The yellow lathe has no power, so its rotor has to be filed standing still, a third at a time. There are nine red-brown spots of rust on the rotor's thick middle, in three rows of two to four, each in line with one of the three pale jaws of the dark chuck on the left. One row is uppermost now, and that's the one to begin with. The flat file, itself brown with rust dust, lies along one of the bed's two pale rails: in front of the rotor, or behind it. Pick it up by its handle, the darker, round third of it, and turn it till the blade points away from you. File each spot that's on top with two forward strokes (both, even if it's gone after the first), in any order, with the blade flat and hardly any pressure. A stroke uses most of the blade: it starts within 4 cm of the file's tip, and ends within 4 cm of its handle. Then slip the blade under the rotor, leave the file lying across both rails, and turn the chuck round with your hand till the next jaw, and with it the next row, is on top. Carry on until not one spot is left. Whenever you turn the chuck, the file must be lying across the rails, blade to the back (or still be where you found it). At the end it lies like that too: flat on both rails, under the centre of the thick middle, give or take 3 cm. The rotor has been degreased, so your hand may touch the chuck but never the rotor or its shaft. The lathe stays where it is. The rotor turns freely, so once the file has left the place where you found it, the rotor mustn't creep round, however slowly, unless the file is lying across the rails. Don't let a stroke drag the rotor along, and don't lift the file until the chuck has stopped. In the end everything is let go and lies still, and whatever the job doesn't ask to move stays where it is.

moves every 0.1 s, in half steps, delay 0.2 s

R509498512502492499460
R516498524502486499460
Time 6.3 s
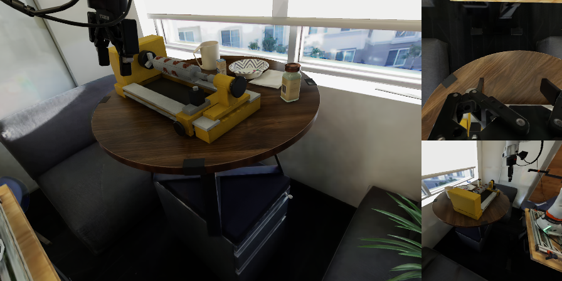C538 R443544370479597485427494568089e362453312

R531494548506472498460
R546494568507460497465
R556492583507452497475
R563492589507450497486
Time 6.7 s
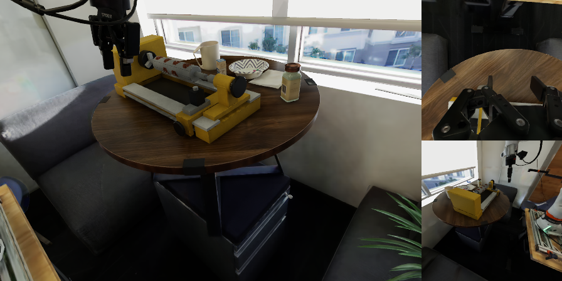C538 R446544374481597486421493561053e364453315

R565494591507448497500
R567494590507448497500
R569494589507448497500
R569494589509448496500
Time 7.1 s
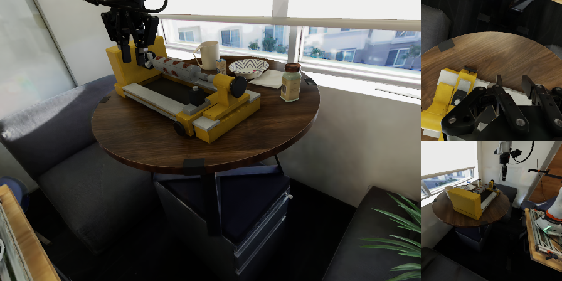C538 R453543386486598486408492539039e370455321

R569498589509446496500
R567500590509446496500
R565504591509446496500
R566506592509448496500
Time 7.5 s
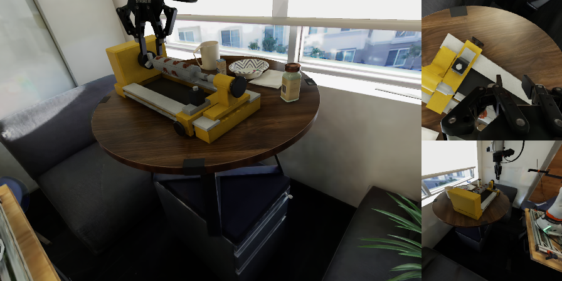C538 R461542398491599488401493514039e377458329

R564510593509448496500
R564512593509448496500
R564516593509448496500
R566518592509448496500
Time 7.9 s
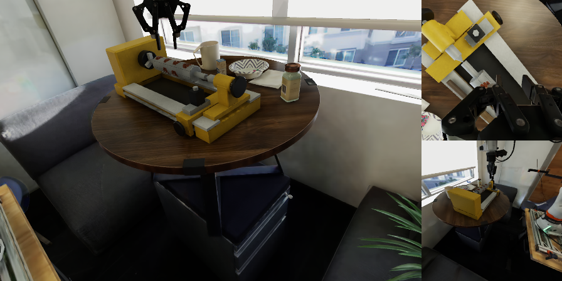C538 R469544409495599490401494488039e383463336

R566522592510450498500
R565524591510450498500
R566524592510450498500
R564524587510452498500
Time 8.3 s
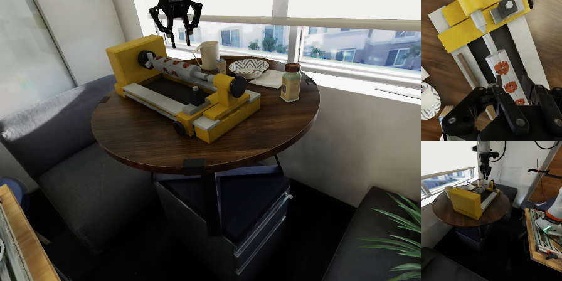C538 R477547421499600493407497463039e390469344

R552518568510464498500
R548514558508470499500
R541510551508472499500
R538506548509474501500
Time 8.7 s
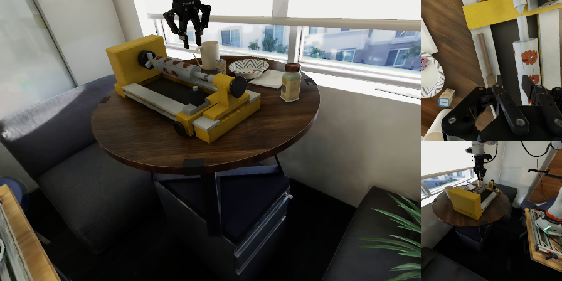C538 R483551431501600496416499445039e396477350

R531506542507478502500
R526506535505482502500
R522506528505484502500
R516504524503486503500
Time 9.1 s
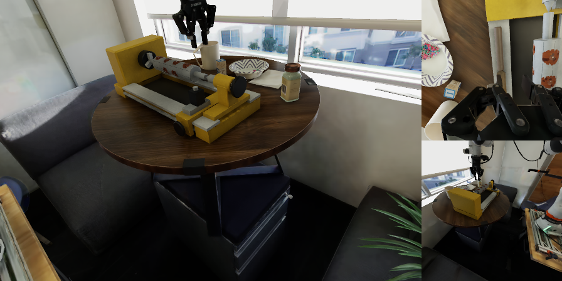C538 R488552437503600499423502436039e400482353

R514502520503486503500
R512502519503488503500
R512502519503488503500
R510502513503492503500
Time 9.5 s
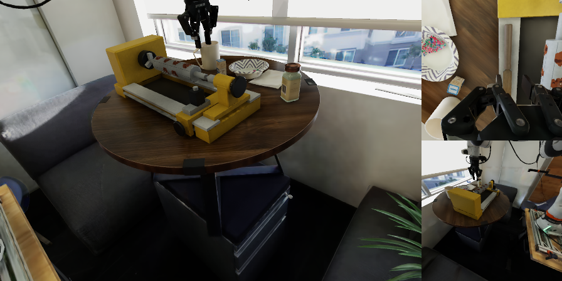C538 R490553440503600501427503432039e402486355

R505500509501494504500
R503500503
hold
hold
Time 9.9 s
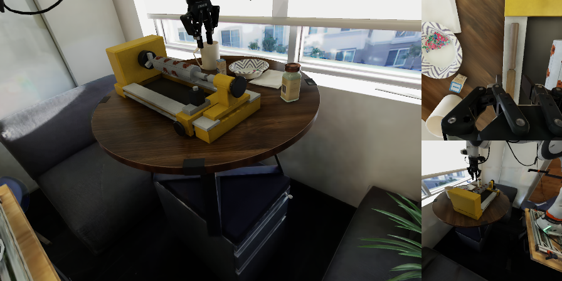C538 R491553441503600501429503430039e403488356

hold
hold
hold
hold
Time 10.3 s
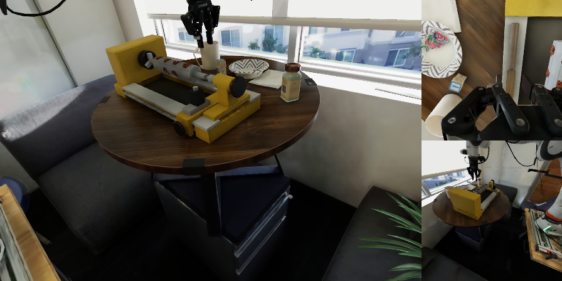C538 R491553441502600501429503429039e404489356

hold
hold
hold
hold
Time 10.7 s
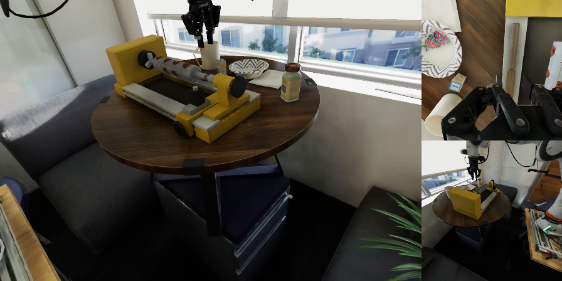C538 R491553441502600502429502429039e404490356

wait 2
R497510497
R496520495497500503500
R490544491494500507500
R487562488492502507500
R489576487490502508500
R488580485490502508500
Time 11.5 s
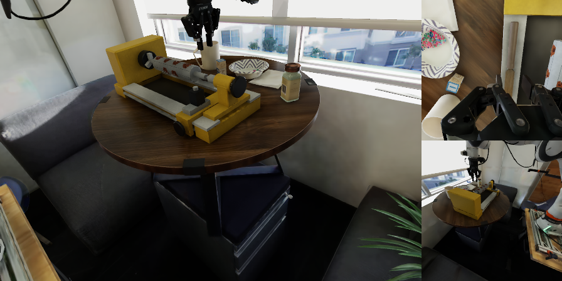C538 R490557441499600500429499429039e405491357

R491558488493502505500
R492552490
R495544491496502501500
R497542493
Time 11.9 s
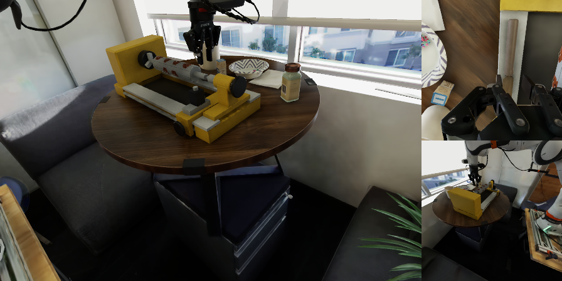C538 R488568440495600496430494429039e406494358

R499534496
R501532497
R501528497
R501526497499502498500
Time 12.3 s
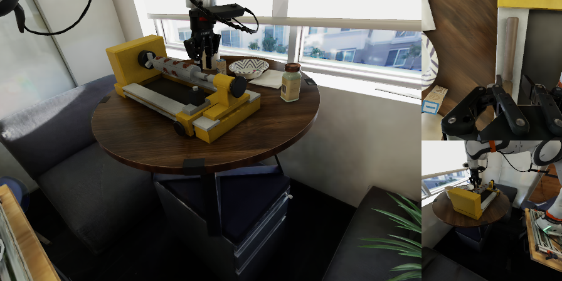C538 R487572439494600494430491429039e407495359

R501526497
R504522499
R504522499
R504522499
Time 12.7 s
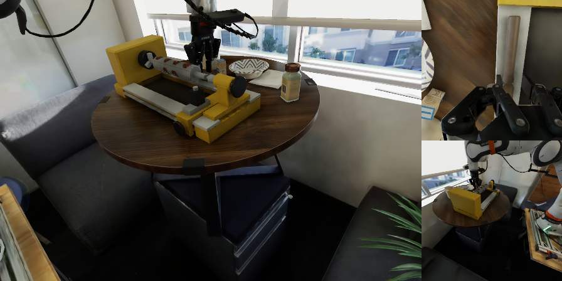C538 R487575439493600494430490429039e407496359

R504522499
R504518499
R504512499
R504508499
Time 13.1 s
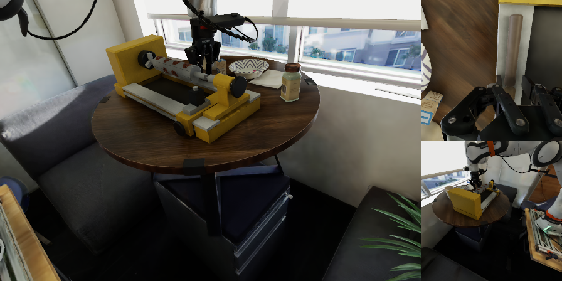C538 R487578439493600494430490429039e407497359

R504506499
R504506499
R504506499
R500504496
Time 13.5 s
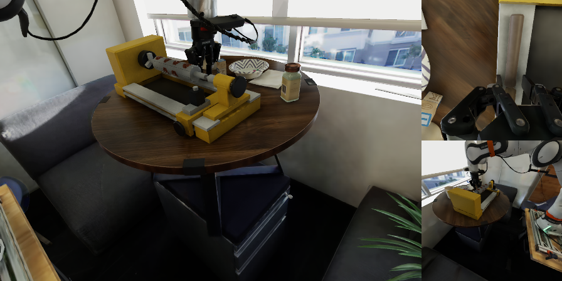C538 R487578439493600494430491429039e407497359

R500500494
R498496494
R498492494
R498492494
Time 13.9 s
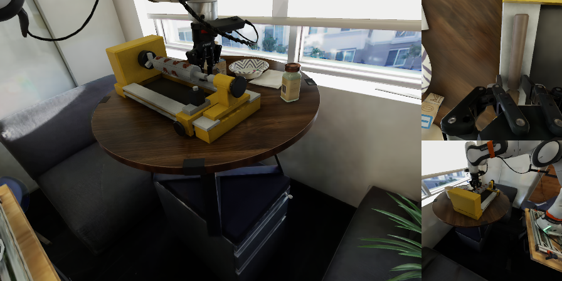C538 R488580439494600495430492429039e407496359

R499494496
R500498496
hold
hold
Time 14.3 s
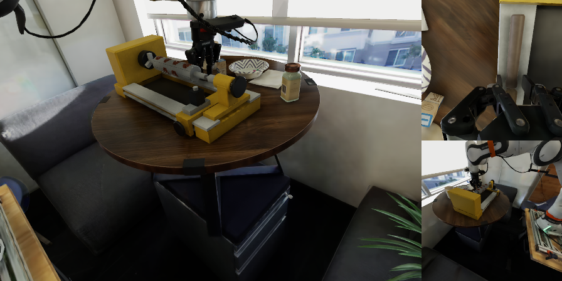C538 R487579439494600495429492430039e407495358

hold
hold
hold
hold
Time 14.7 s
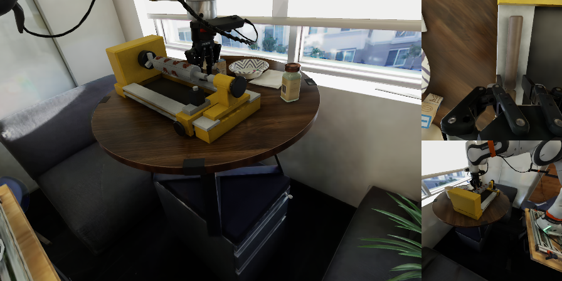C538 R487579438494600494429492430039e407495358

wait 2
R500500504500500500461
R500500504500500500461
R500500504500500500465
R501500504500500500475
R501500502500500500482
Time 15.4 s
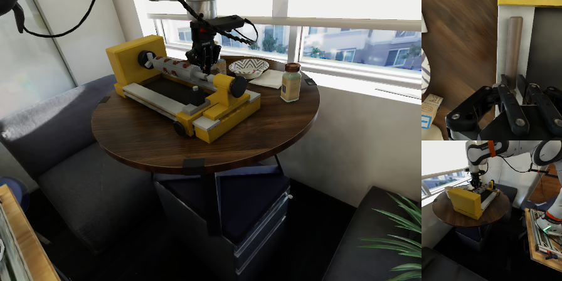C538 R487579438494600494429492430018e407495358

R501500502500500500482
R501486502501500502482
R501472502
R500444500505500502490
R498418494508500503490
R488400485511500502490
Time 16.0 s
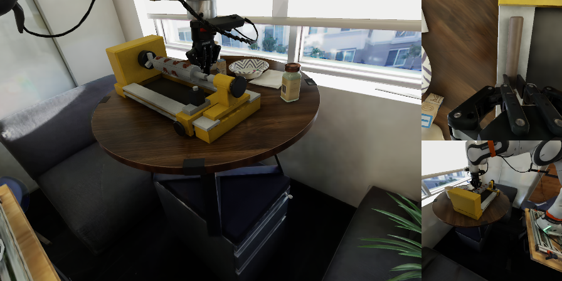C538 R488577439495600495429493430019e406494358

R479390474515498501490
R465392464520498501490
R454398458522498500490
R442408450523496498490
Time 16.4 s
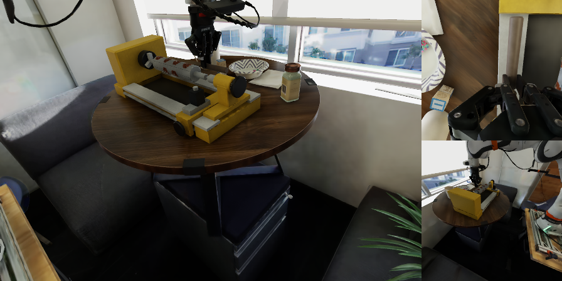C538 R489565438498600499428498431019e404488355

R433418443521496498490
R421434434519494499490
R413446426515494501490
R409462422511494502490
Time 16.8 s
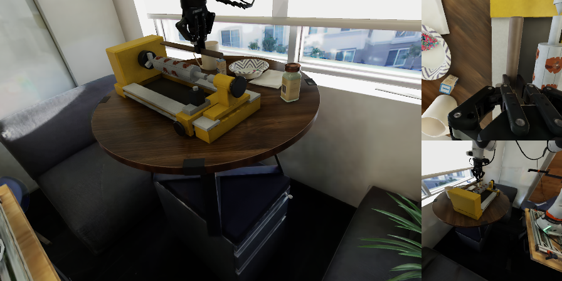C538 R485553433502600507428506431019e396475346

R406474419508496503490
R406490419506496504490
R408500422504494505490
R413514426504494505490
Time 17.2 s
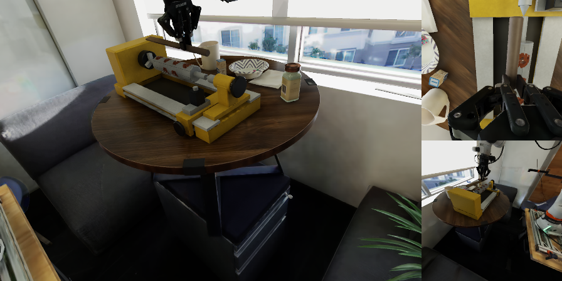C538 R474549423501600509428507431019e386465337

R419526429503494503490
R426540437503496501490
R433550443503496501490
R440558450500496500490
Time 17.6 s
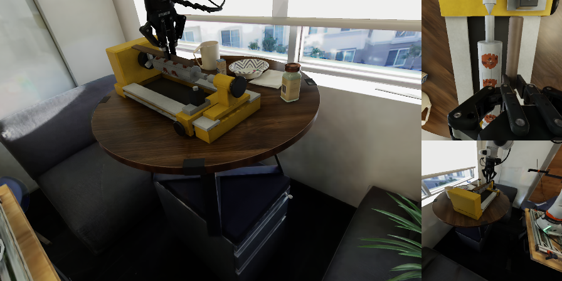C538 R464553413500600507428504431019e379459331

R446562455499498498490
R456566464499500496490
R462568468498504494490
R468564474496516495490
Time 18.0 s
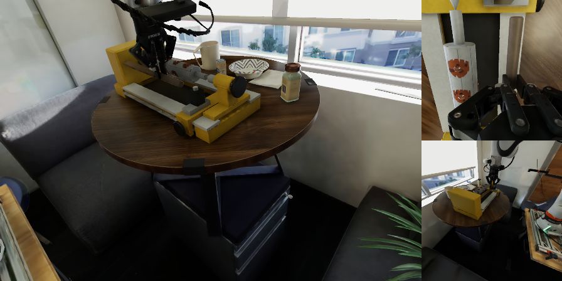C538 R457565407499600505428502431019e375458328

R472560477497528497490
R473540480497540499490
R475524484498546501490
R475510486501550502490
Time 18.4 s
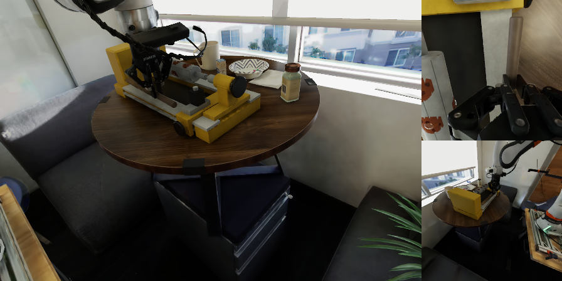C538 R452576403499600502421501439019e375457328

R476500488501552502490
R474494489503552501490
R470488490503554503490
R468484489503554503490
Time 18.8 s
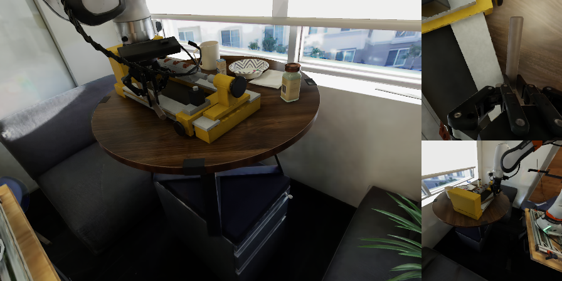C538 R449580401498600500408498461019e374457328

R464484490506554504490
R464484495506554504490
R463484497506554504490
R461484500506556504490
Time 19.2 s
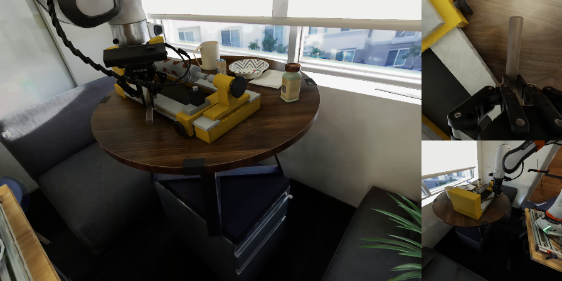C538 R446580399496600500401496487019e373457326

R461484504508556503490
R462486506508556503490
R462486508508554503490
R463486510507554502490
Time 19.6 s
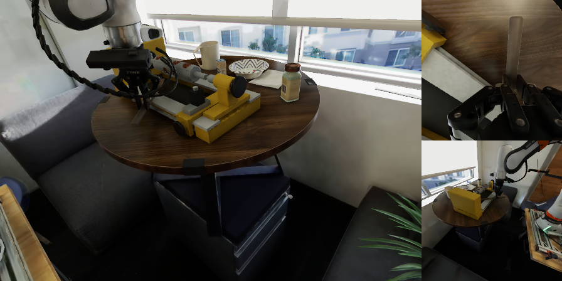C538 R442580399494600502401494515019e371456325

R464486512507554502490
R465488514507556502490
R465488516506556500490
R468488517504556500490
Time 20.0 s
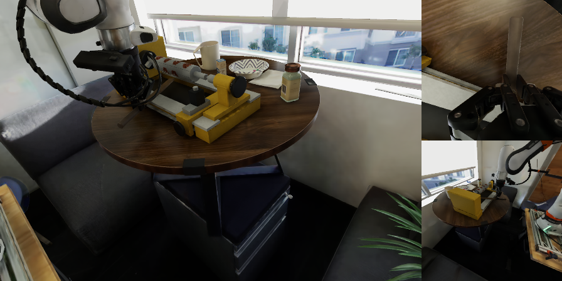C538 R437581400494600504409493540019e368455324

R470490518504552500490
R475490514504540500490
R480490514504534500490
R480492514504534500490
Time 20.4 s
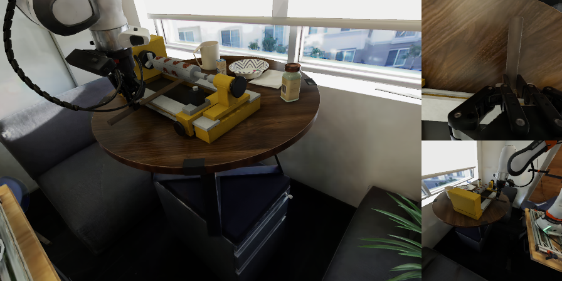C538 R434581402496600506422493562019e367455323

R480492514504536499490
R480494514504534499490
R479494512504530499490
R484494508504520499490
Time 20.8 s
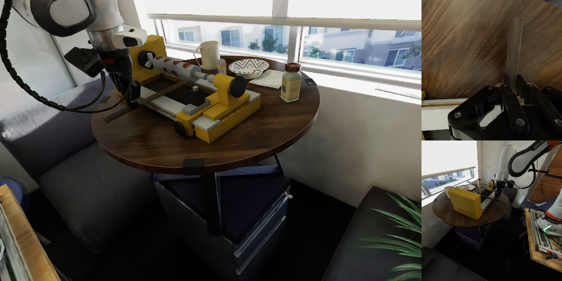C538 R432581404497600507434492574019e366455323

R486492503502512499490
R489492500502506499490
R491492499
R491492499
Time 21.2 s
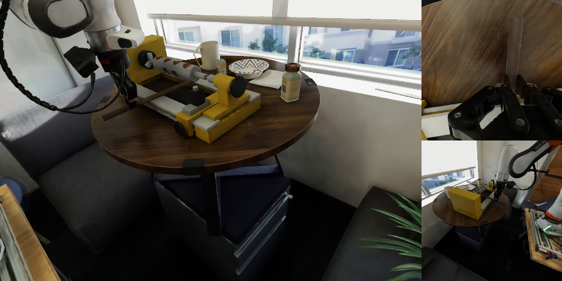C538 R431581405498600508440492579019e366455323

R491492499
R493492498
R495492498
R498492501
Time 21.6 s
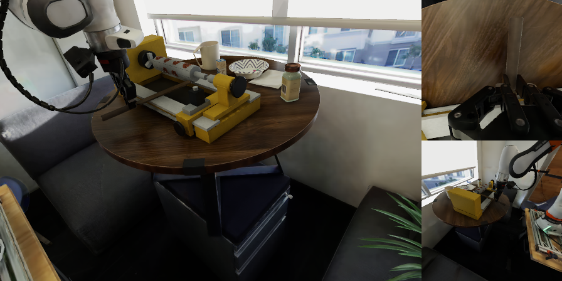C538 R430581405498600508440492580019e365454323

R501492502
R503494503
R503498503
hold
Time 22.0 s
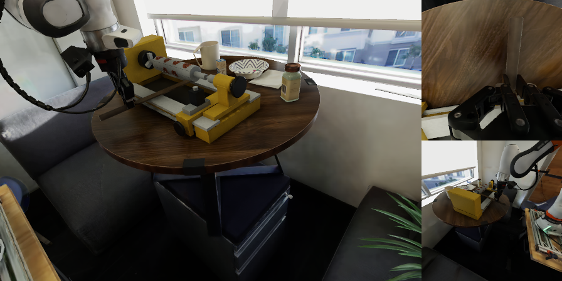C538 R430580405498600508440492580019e364454322

hold
hold
R503502501500500500530
R503502501500500500530
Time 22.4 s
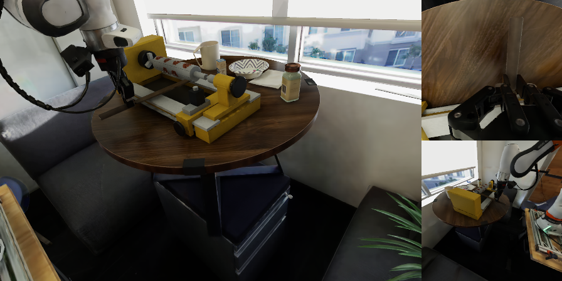C538 R430580405498600509441492580019e364454322

R500502500495500493529
R496504495489500489519
R491506493481500478510
R487508490474500467500
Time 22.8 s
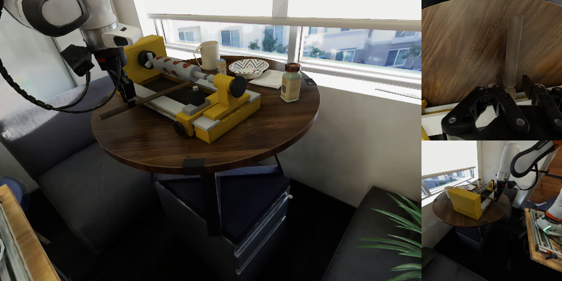C538 R430579406500600509441493580048e364454322

R484508487470500460500
R483508485469500458500
R486508482468498457500
R489506476466498457500
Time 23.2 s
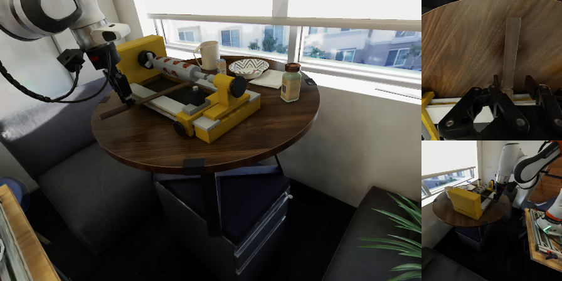C538 R428580406517598496441514579048e362454323

R492506475466496457500
R494506479464496458500
R495508481464494458500
R495510487464492458500
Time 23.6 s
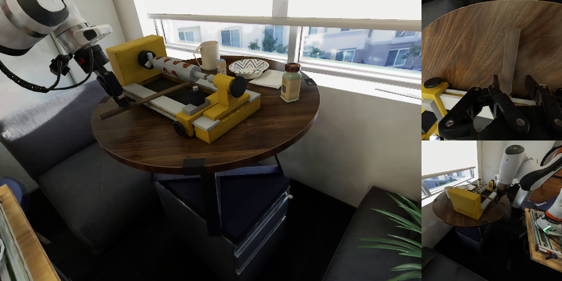C538 R426580403538591482444538574048e360454325

R499508492465490460500
R500506496465490460500
R504504499465488460500
R504504500465488460500
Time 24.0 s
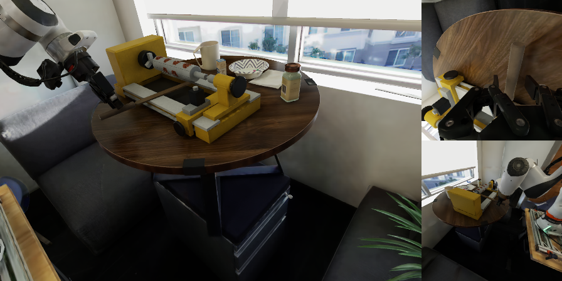C538 R424580400556577471451560563048e361455328

R503504501463486461500
R503502501463484461500
R501500504463484461500
R501496504464482463500
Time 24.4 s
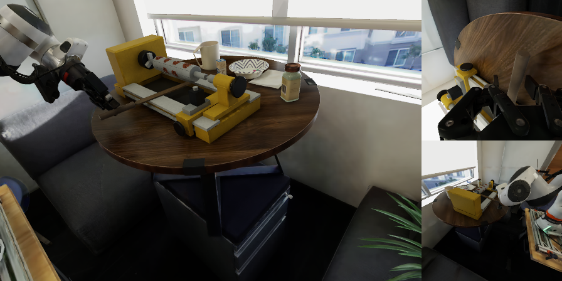C538 R423579397572559463460578548048e364457335

R500494504464482463500
R500492504462480463500
R500494506468482467500
R501496508472486472500
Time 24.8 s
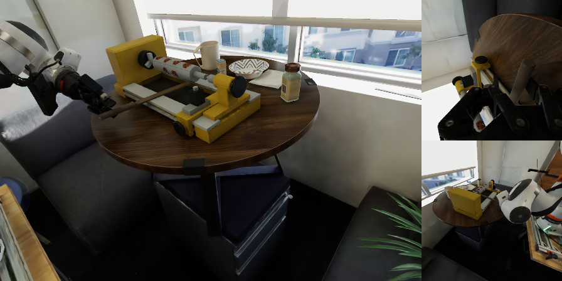C538 R422578395584539461472591530048e366461342

R502498512482490481500
R503498514490494487500
R506498515495496491500
R506498515497498493500
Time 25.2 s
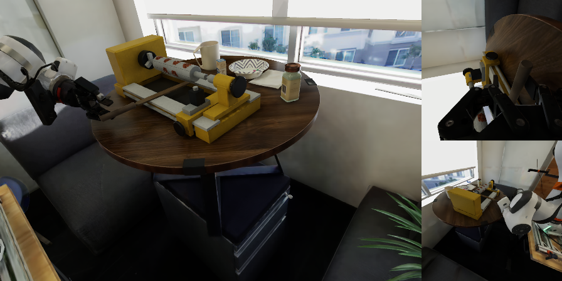C538 R422577394589527462479596519048e367463347

R506500515498498494500
R506500515498498494500
R505502513498498494500
R504502509
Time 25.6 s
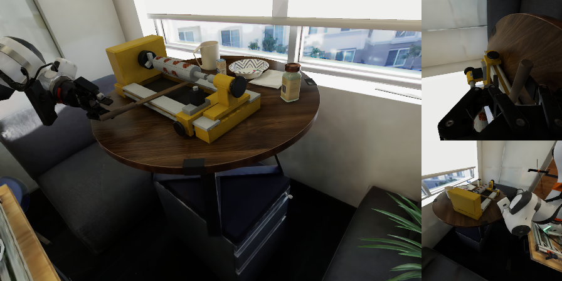C538 R422577395589526463480596519048e368464348

R502502506
hold
hold
hold
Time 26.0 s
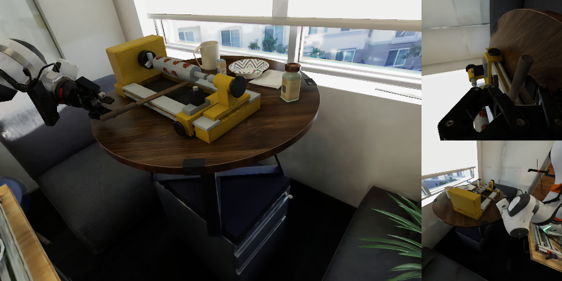C538 R422577397590524463482597518048e368465350

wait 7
R503500492500494500500
R508500488500488500500
R509500486501486502500
R508498488501488502500
R507496491501492502500
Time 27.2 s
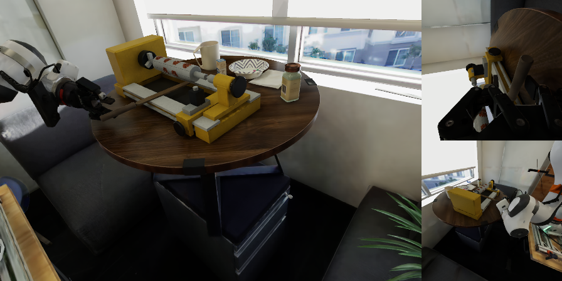C538 R423578396591523465482597516048e368465350

R505494496503494501500
R506498498
R504498499
R504498499
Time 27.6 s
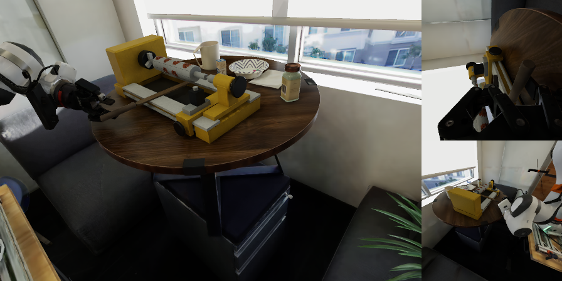C538 R423577395592523467482597516048e367464349

R504498499
R504498499
R504498499
R504500499
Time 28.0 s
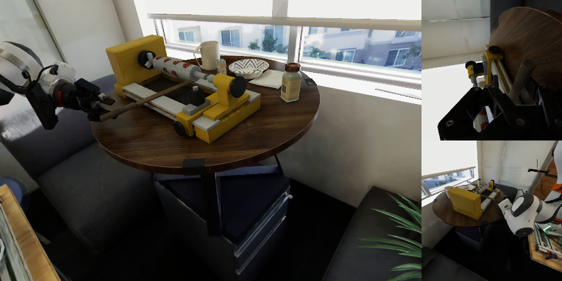C538 R423577395592523469481597516048e367463348

hold
hold
hold
hold
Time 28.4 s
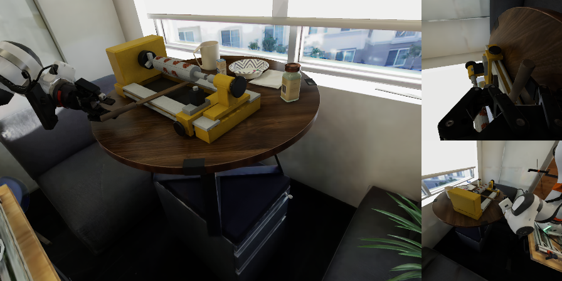C538 R424577395592524469481597517048e367463347

hold
R502504499498498501500
R506508498498494501500
R505508496
R503506497
R500504496
R499502498
